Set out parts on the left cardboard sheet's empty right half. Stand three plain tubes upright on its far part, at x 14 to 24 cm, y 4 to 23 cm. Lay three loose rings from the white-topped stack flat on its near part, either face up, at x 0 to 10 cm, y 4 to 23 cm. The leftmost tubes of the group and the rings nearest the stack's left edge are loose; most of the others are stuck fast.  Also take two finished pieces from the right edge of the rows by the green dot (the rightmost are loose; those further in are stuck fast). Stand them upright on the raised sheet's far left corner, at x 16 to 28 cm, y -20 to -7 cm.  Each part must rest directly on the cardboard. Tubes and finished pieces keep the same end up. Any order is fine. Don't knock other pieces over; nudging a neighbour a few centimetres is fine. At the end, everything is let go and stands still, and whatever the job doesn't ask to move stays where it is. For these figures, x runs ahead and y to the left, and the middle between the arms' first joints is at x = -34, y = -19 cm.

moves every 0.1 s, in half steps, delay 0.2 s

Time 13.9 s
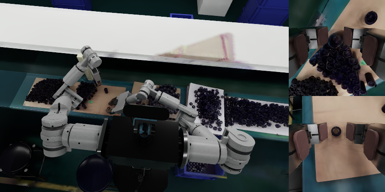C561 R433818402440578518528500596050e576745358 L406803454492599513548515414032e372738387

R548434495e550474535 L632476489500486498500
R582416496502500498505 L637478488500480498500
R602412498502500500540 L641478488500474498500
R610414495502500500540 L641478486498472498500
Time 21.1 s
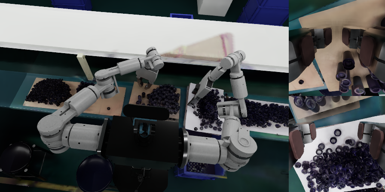C561 R596782406486599504543503590101e649730359 L504801444492600505589510456032e445696392

hold
hold
hold
hold
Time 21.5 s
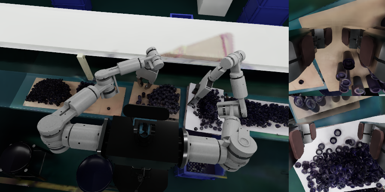C561 R596782406486599504543503590101e649730359 L504801444492600505589510456031e445696392

hold
hold
hold
hold
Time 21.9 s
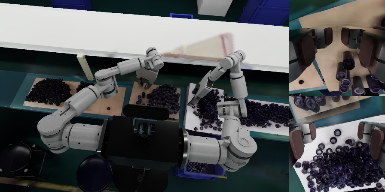C561 R596782406486599504543503590101e649730359 L504801444492600505589510456031e445696392

hold
hold
hold
hold
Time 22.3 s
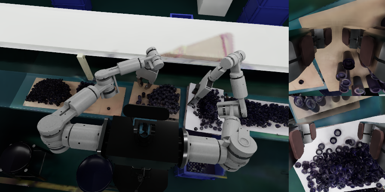C561 R596782406486599504543503590101e649730359 L504801444492600505589510456033e445696392

hold
hold
hold
hold
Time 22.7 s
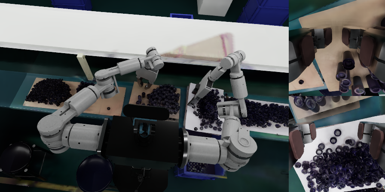C561 R596782406486599504543503590101e649730359 L504801444492600505589510456031e445696392

hold
hold
hold
hold
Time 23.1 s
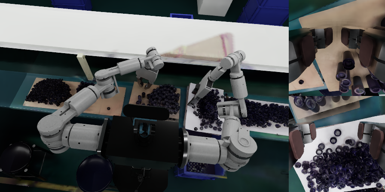C561 R596782406486599504543503590101e649730359 L504801444492600505589510456031e445696392

hold
hold
hold
hold
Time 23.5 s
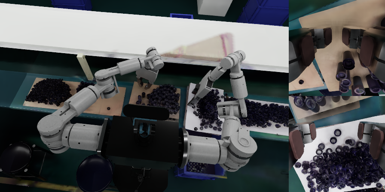C561 R596782406486599504543503590101e649730359 L504801444492600505589510456033e445696392

hold
hold
hold
hold
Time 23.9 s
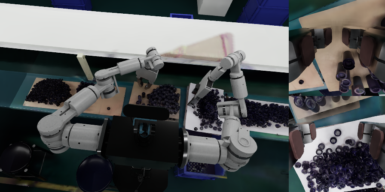C561 R596782406486599504543503590101e649730359 L504801444492600505589510456029e445696392

hold
hold
hold
hold
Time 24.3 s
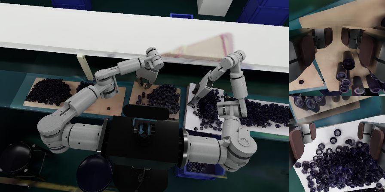C561 R596782406486599504543503590101e649730359 L504801444492600505589510456033e445696392

hold
hold
hold
hold
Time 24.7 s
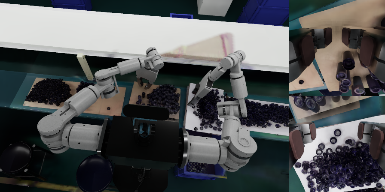C561 R596782406486599504543503590101e649730359 L504801444492599505589510456033e445696392

hold
hold
hold
hold
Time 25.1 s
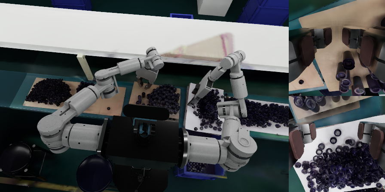C561 R596782406486599504543503590101e649730359 L504801444492599505589510456031e445696392

hold
hold
hold
hold
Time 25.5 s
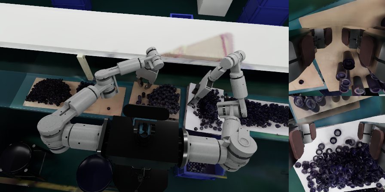C561 R596782406486599504543503590101e649730359 L504801444492599505589510456030e445696392

hold
hold
hold
hold
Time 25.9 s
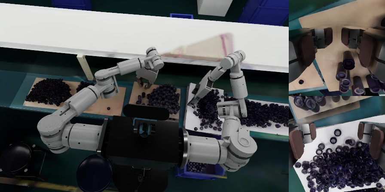C561 R596782406486599504543503590101e649730359 L504801444492599505589510456033e445696392

hold
hold
hold
hold
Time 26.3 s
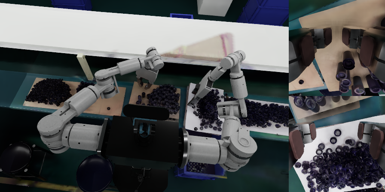C561 R596782406486599504543503590101e649730359 L504801444492599505589510456033e445696392

hold
hold
hold
hold
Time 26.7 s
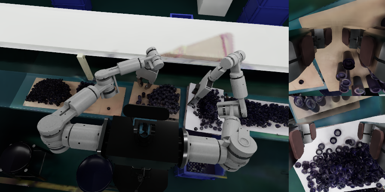C561 R596782406486599504543503590101e649730359 L504801444492599505589510456029e445696392

hold
hold
hold
hold
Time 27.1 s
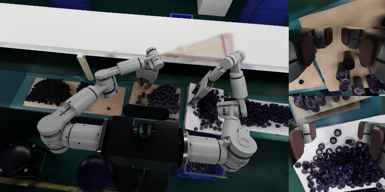C561 R596782406486599504543503590101e649730359 L504801444492599505589510456031e445696392

hold
hold
hold
hold
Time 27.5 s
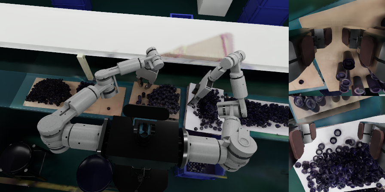C561 R596782406486599504543503590101e649730359 L504801444492599505589510456033e445696392

hold
hold
hold
hold
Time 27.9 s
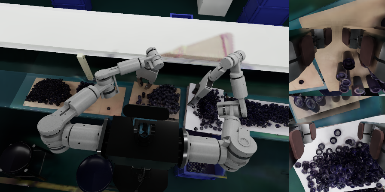C561 R596782406486599504543503590101e649730359 L504801444492599505589510456030e445696392

hold
hold
hold
hold
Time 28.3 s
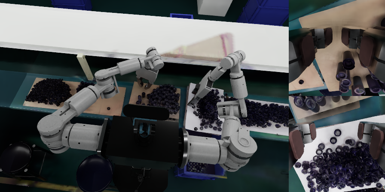C561 R596782406486599504543503590101e649730359 L504801444492599505589510456031e445696392

hold
hold
hold
hold
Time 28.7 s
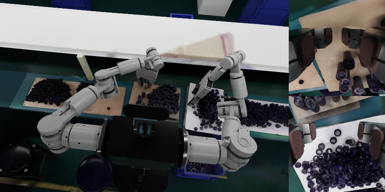C561 R596782406486599504543503590101e649730359 L504801444492599505589510456032e445696392

hold
hold
hold
hold
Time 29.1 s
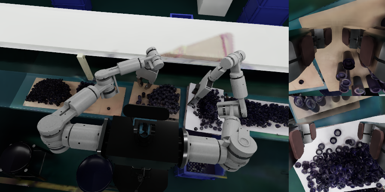C561 R596782406486599504543503590101e649730359 L504801444492599505589510456032e445696392

hold
R502510500500500498460 L500480500
R506520499498500498460 L500462500
R508538497498500498496 L492436505
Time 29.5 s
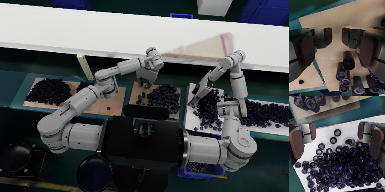C561 R596783406486599504543503590077e648731359 L504801443492600505589510456031e445695392

R506550497500500500491e496540480 L486418503
R506554495e494544477 L453452509500500498540e445526528
R500552496500500500505 L425494510500502496540e406568542
R500540498 L389518511498504496540
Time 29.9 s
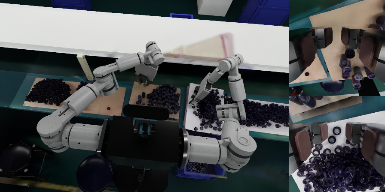C561 R598793406487599503543503590053e648736356 L500787444492599506589510455058e438692395

R500530498 L369522513497504494531
R502520498 L357522515495504494514e365584518
R504512496498500500506 L357520515495506494500e381586500
R506506497 L362524510495504492500
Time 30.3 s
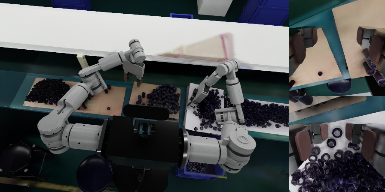C561 R597798406487599503543503590051e648740353 L477790447494600504588507453101e416704401

R506504499e492514497 L361522512495504494500
R504504500e488516497 L369518513496502496500e400538482
R498504498500500502505 L379516512498502496500e415534478
R500504498 L406514508
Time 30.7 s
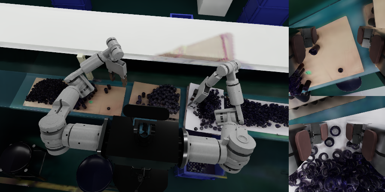C561 R598800406487599503543503590055e648742352 L445795450499600501586501449102e390717400

R500504498 L422510506
R500502500500500500505 L450506505
L468504503
L486502501
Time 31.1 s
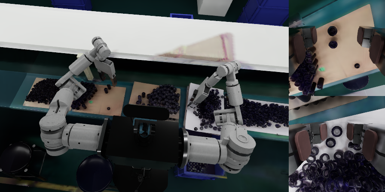C561 R598801406486599503543503590053e647743352 L428797451500600500586500449102e378720397

Re490506501 L494502501
Re490506503
hold
hold
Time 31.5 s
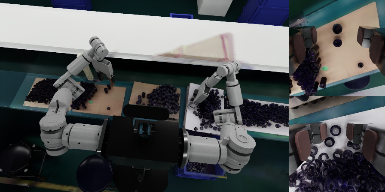C561 R598801406486599503543503590052e647744352 L427797451500600500586500448102e376721397

hold
hold
hold
hold
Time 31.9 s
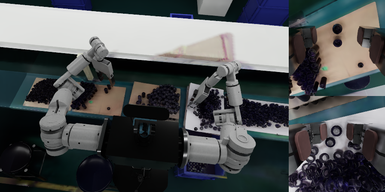C561 R598801406486599503543503590051e646744352 L427797451500600500586500448102e376721397

hold
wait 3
R500500500500500500471 L502512500500500500460
R500500500500500500471 L504522500500500500460
R500504500 L502534500
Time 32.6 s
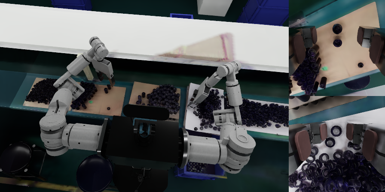C561 R598801406486599503543503590024e646744352 L427798451500600500586500448057e376721396

R500506500 L502542500
R500506500 L502550498
R500504500 L500552498
L498550496
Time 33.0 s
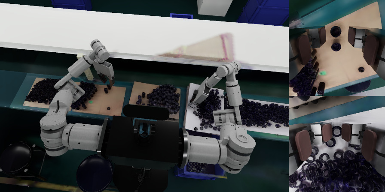C561 R598802405486599502543504590019e646745352 L428806452501600501586499448061e376725395

R500502500e488508501 L500546498
Re486510501 L500534498500500500472
L500524498500500500472
R500492500 L500512498
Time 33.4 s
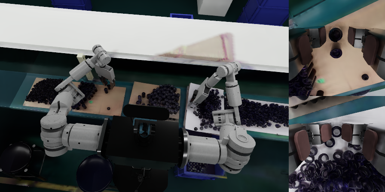C561 R598802406486599503543504590021e645745352 L428815452501600501586499448034e375729393

R502482500 L500506498
R502464500
R500450500 L498502500
R500448504
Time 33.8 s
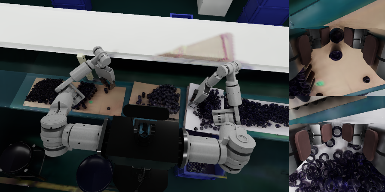C561 R598798405486599503543503590021e645743353 L428817451501600500586499448031e375730392

R500452504
R500472502 L500490500
R500492502 L500482500
Re482510504 L500462502
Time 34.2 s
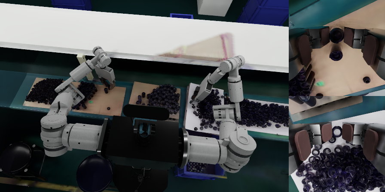C561 R598789406486599504542503591021e644739357 L428817451501600500586499448032e375730393

Re480512504 L500444502
R496500498 L502442502
L502448502
L500470502
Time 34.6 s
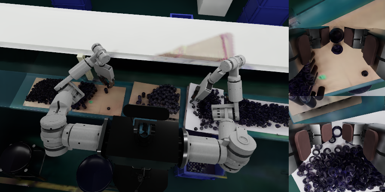C561 R598789406486599503543503590021e642740358 L427807451500600500586500448032e375726394

L500490502
hold
hold
hold
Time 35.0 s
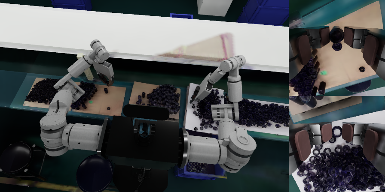C561 R598789406486599503543503590021e642740358 L427803452500600501585500448032e376724395

hold
L518494498
L538488496
L580478492
L611470487500498500500
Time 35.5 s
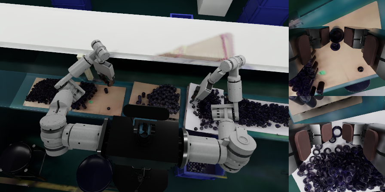C561 R598789406486599503543503590021e642740358 L430803451501600500586500448032e379724396

L633468484500496500500
L637472484
L639472484500496498500
L639470484500494498500e624474497
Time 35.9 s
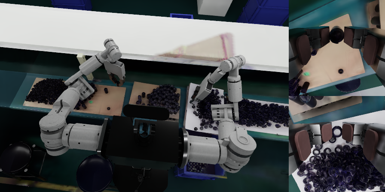C561 R598789406486599503543503590021e642740358 L453797448501600500587499451032e396720399

L639470484500494500500e630466491
L643472481
L627474485500498500500
L613474484
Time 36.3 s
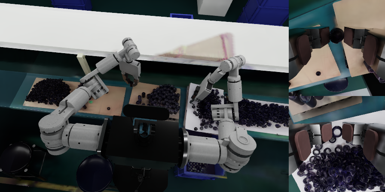C561 R598789406486599503543503590021e642740358 L485791444501600499589499455032e423711398

L587500489
L565526491500498500500
L530552495
L510564497
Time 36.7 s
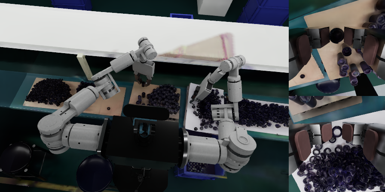C561 R598789406486599503543503590021e642740358 L504791442501600499590499456032e439703394

L502550498
L498532498
L500514500
hold
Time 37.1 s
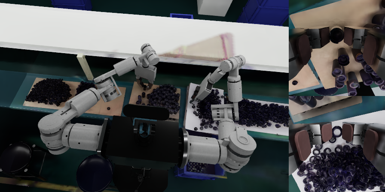C561 R598789406486599503543503590021e642740358 L506801442501600499590499457032e442706393

hold
hold
L500502500500500500522
L500506500500500500522
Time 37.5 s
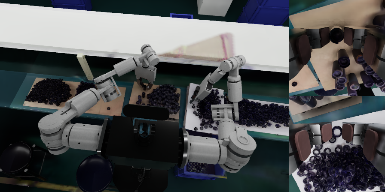C561 R598789406486599503543503590021e642740358 L506801442501600499590499457032e441707393

L500486500500500500507
L500464500
L496434484
L495414468
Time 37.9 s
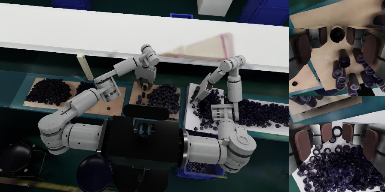C561 R598789406486599503543503590021e642740358 L506800442501600499590499457052e441706393

L490434427502498500540
L482460387502496500540
L476486368500496500523
L476494366500494498510
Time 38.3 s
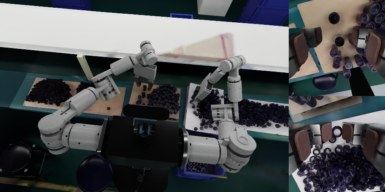C561 R598789406486599503543503590021e642740358 L503784427500600500591500459091e437710394

L479498375500496498500
L482498387500498500500
L487498409e497522492
L490498427500500500500e492508501
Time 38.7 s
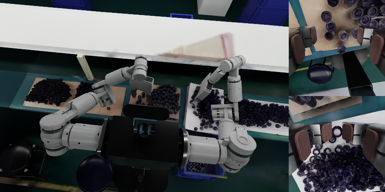C561 R598789406486599503543503590021e642740358 L498783401500600501593500464101e434723392

L489498455
L495498470
L499500486
Le491494507
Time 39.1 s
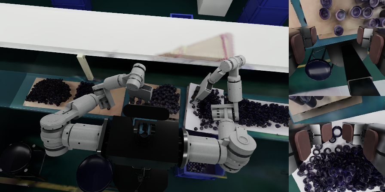C561 R598789406486599503543503590021e642740358 L496783390500600501593500464101e434726391

Le491492507
hold
hold
hold
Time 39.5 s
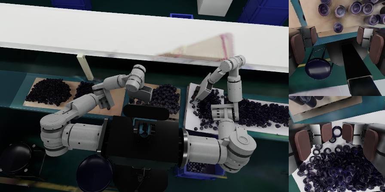C561 R598789406486599503543503590021e642740358 L496783389500600500593500463101e434726391

L502510502500500498460
L506520501500498498460
L504534500
L504542500
L502548500e482520498
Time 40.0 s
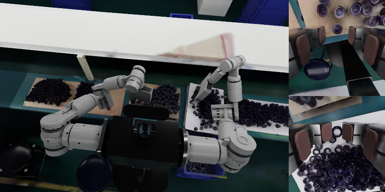C561 R598789406486599503543503590021e642740358 L497786389501600501593499464059e432728391

L500552500e481524496
L496550500
L498546498
L500534500500500500471
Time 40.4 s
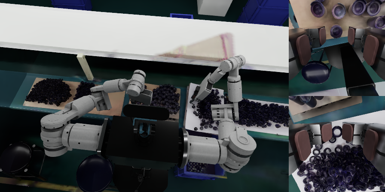C561 R598789406486599503543503590021e642740358 L498797389501600501593499464061e429733390

L498524500500500500473e502526484
L498514500e508524483
L502508496
hold
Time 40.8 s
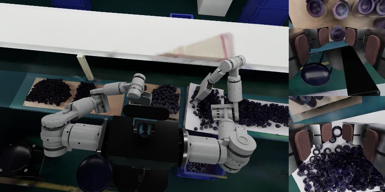C561 R598789406486599503543503590021e642740358 L497802389501600501593499464030e428737388

hold
hold
Le511512489
L500490500e515508488
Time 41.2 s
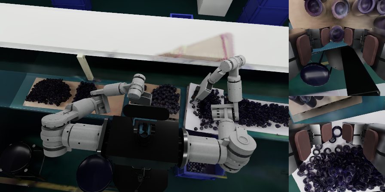C561 R598789406486599503543503590021e642740358 L497802389501600501593499464032e429739387

L502482496
L500462500
L500444502
L502442502
